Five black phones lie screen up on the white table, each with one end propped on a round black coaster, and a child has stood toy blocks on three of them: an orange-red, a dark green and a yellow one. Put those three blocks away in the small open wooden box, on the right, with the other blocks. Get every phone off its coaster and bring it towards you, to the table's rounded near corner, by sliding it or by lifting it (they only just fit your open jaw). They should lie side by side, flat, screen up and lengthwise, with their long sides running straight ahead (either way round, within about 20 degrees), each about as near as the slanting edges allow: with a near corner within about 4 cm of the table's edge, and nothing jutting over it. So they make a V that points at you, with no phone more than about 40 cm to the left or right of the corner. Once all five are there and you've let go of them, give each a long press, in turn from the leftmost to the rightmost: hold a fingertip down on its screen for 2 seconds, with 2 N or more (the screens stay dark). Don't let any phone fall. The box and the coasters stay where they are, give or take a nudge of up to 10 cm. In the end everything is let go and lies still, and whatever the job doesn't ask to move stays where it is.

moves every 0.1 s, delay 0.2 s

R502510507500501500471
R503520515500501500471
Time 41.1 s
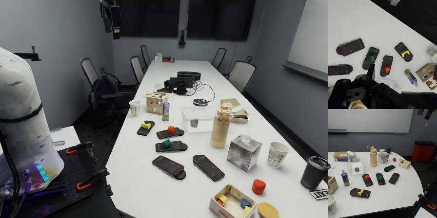C526 R453515420498597523449480583088e359470334

R506530524499504500474
R507537531499507500484
R508540534498509500493
R506529526499507500500
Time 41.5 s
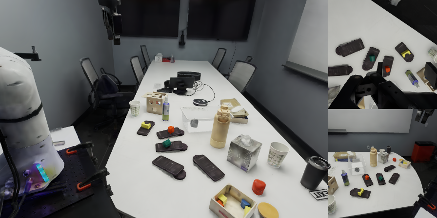C526 R453519422499598522449480584067e360469335

R507529525499508500500
R508529527500510500500
R508534530499512500500
R507528525499510500500
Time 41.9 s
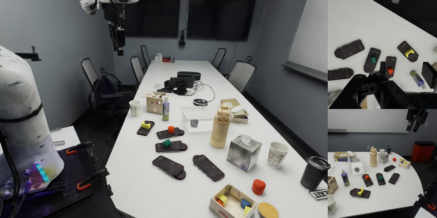C526 R455531431500598519455483588060e364465340

R508530525499510500500
R510531526499510500500
R511535529499512500500
R509529524499510501500
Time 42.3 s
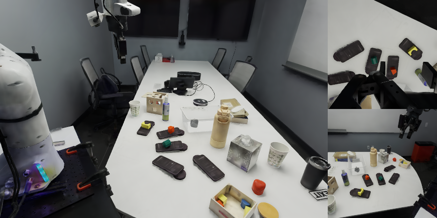C526 R456540438502598518463484592060e368462345

R509531525499510501500
R510532527499510501500
R511535530499512501500
R509529525499510501500
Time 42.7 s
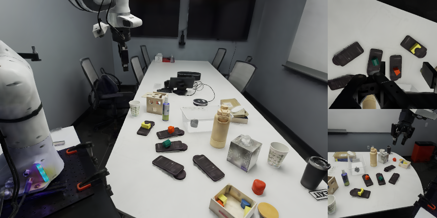C526 R458550445503599515471486595060e373459351

R510530526499510501500
R511530529499510501500
R512533533499511501500
R512526528499509500500
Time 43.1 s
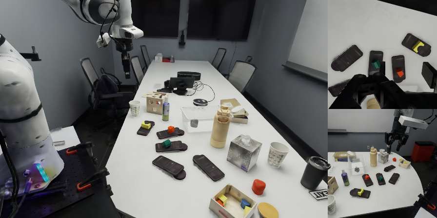C526 R459560451503599514480487597060e380457359

R513528529498509500500
R514530530498510500500
R515533533498511500500
R513527529498509501500
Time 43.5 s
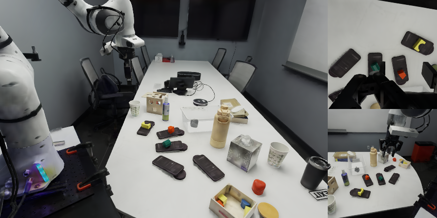C526 R460568457504599512487488599060e387456365

R513529530499509501500
R514531532499509501500
R514535535499510501500
R512529530499509501500
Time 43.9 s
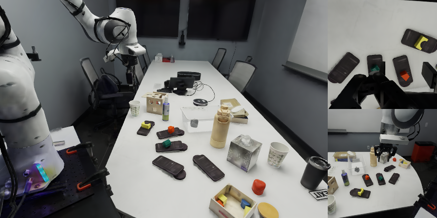C526 R462578465504599509497491600060e399456374

R512531532499509502500
R513532534499510502500
R513535537499511501500
R510529532500509501500
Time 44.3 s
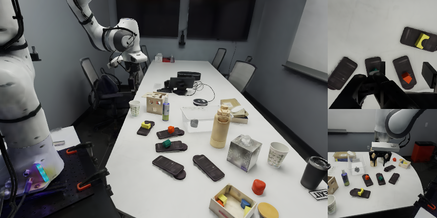C526 R464587471504600507506493600060e411459381

R509532533500509502500
R511534533500509501500
R512537535499510501500
R511531530500509501500
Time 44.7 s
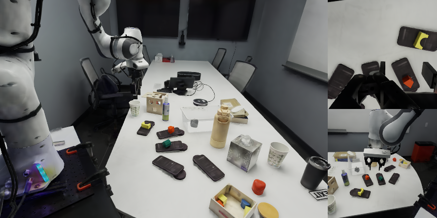C526 R465597478503600505515495599060e422464388

R511534531500509501500
R512535532499510500500
R513539534499510500500
R511532530499508500500
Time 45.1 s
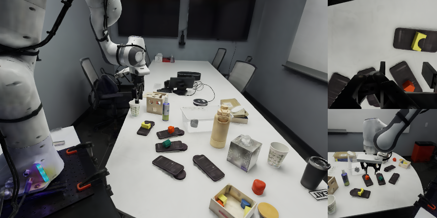C526 R466605484501600504522496597060e429469395

R511534530499509500500
R513536530499510500500
R514540531499511500500
R512533527499508499500
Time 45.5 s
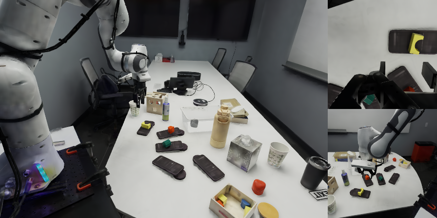C526 R468616492499600502531498595060e435478404

R512536527499508499500
R512538527499508499500
R512542528499509499500
R511535524499507499500
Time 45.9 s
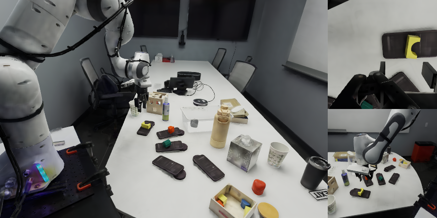C526 R469626498498600501539500592060e439487411

R510535521500505499500
R510533518500503499500
R510530516500503498500
R510527515
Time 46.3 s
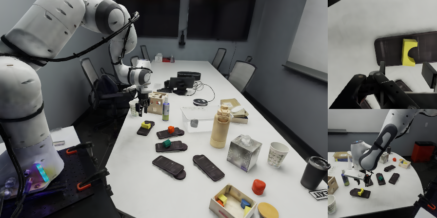C526 R470637502497600500544502590060e441496417

R509523515
R508515513
R507512511
R507510509
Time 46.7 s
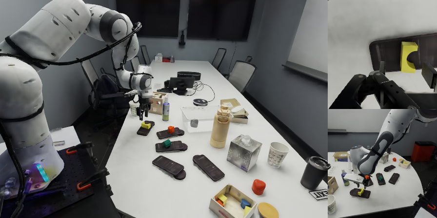C526 R471645504497600499545502589060e442503420

R507510507
R507511507
R507512507
R506512507
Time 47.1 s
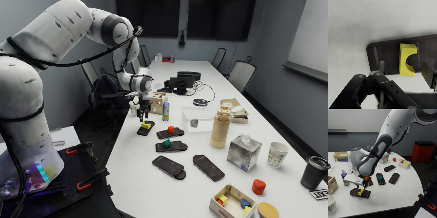C526 R471648505497600499545502589060e443505422

R506509507
R506506506
R506503506
R507501506
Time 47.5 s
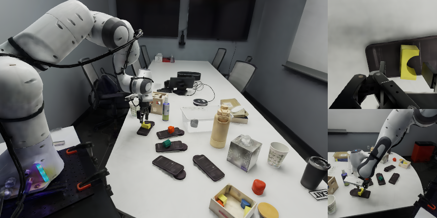C526 R471651505497600499546502589060e443507423

R507500506
R506500506
R505501505
R503502503
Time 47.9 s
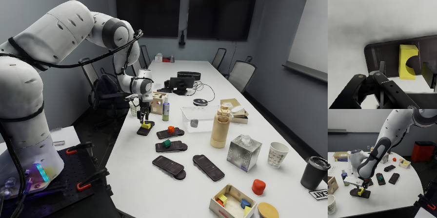C526 R472651506497600500546502589060e443508423

R502502502
hold
hold
hold
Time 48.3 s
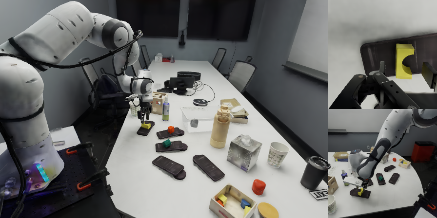C526 R473651507499600500546501589060e442509424

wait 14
R499503499
R499506499
R500510499
R500513500500499501500
R501512501
R502512502
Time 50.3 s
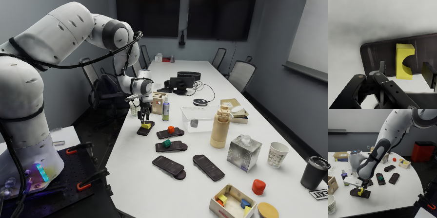C526 R473652506499600500546501589060e442509424

R503512503
R504511503
R504512504
R504513504
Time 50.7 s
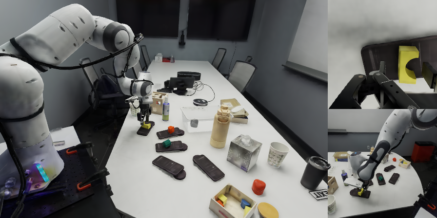C526 R472655506498600499546502589060e443511424

R504512504
R504509503
R504507503
R504504503
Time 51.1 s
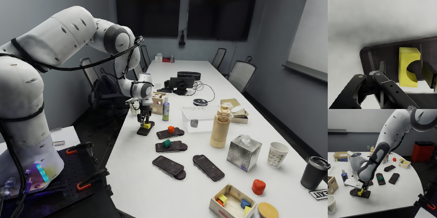C526 R472657506498600499547502588060e443513425

R504503503
R504503503
R503503503
R502503502
